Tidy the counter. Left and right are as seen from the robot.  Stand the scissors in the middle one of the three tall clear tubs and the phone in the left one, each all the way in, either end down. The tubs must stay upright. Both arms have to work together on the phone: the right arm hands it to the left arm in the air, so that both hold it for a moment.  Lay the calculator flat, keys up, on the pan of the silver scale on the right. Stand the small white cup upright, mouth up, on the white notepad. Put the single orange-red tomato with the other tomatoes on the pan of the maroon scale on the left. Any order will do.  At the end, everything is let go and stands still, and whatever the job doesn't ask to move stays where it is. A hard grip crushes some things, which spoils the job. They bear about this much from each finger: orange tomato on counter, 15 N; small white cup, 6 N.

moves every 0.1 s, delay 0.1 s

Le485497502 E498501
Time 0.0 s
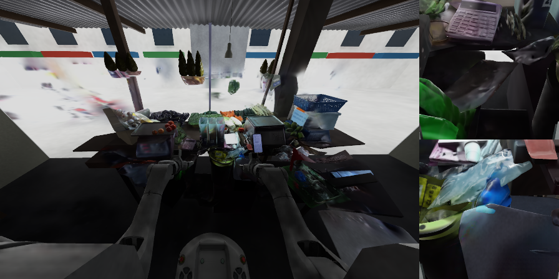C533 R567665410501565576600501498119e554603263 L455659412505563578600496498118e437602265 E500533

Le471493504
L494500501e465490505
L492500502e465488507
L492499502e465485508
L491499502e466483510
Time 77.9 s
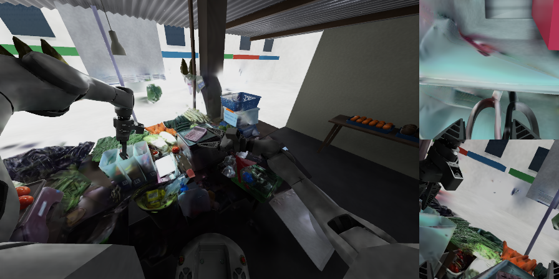C533 R488589393412509546539460583104e583597271 L368619390466594497548515414040e425505320 E500533

L504510500
L504509499
L504509501
L504510501
L503509501
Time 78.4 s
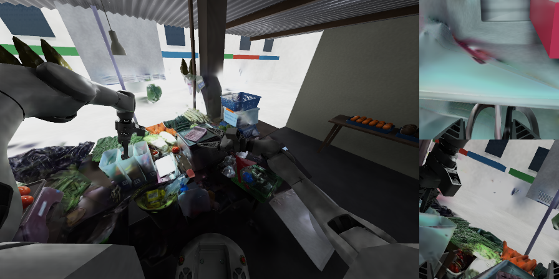C533 R488589393412509546539460583104e583597271 L368623390466594497548514414040e426509321 E500533

L503508501
L503507501
L504506501
L504505501
L503505501
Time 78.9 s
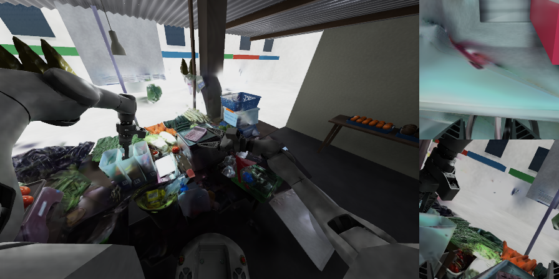C533 R488589393412509546539460583104e583597271 L369626390466594496548514413040e427512322 E500533

L503506501e506506503
L503507501e506506503
L504504504
L503505502
L503506501
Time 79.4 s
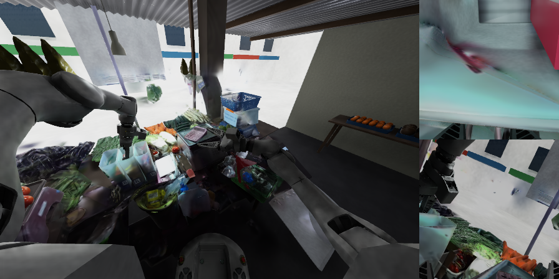C533 R488589393412509546539460583104e583597271 L368629390466594496548514413040e428514322 E500533

L503506501
L504506501
L504504501
L503503501500500499520
L503502501500500499520
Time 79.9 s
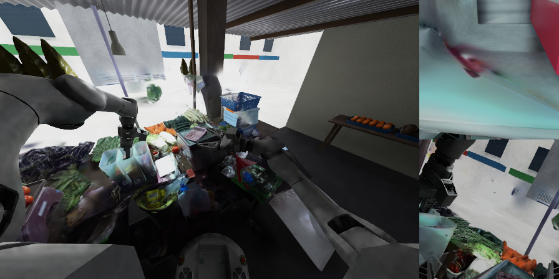C533 R488589393412509546539460583104e583597271 L368630390466594497548514413046e429515323 E500533

L504501500500499499514
L504501500
L503501500
hold
hold
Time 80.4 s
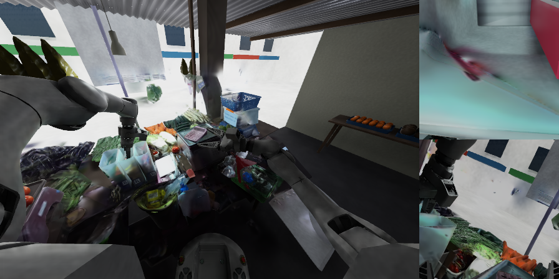C533 R488589393412509546539460583104e583597271 L369631390467594496548514414058e429516323 E500533

hold
hold
hold
hold
L503493502502501495500
L507486504504501491500
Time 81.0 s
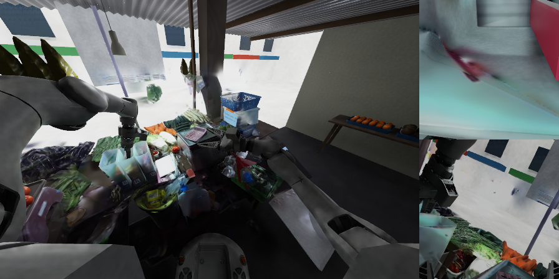C533 R488589393412509546539460583104e583597271 L370630390469595497549513414058e427513321 E500533

L508481507505501489500
L508481507506501488500
L505465502508499488500
L503448500511498488500
L514445498512492492500
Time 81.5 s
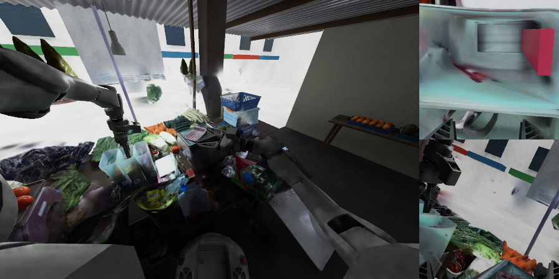C533 R488589393412509546539460583104e583597271 L373616391488599508552513416058e416499313 E500533

L526451494511487495500
L534460492509484497500
L535467491508482498500
L526481493505486499494
L515492494502490500494
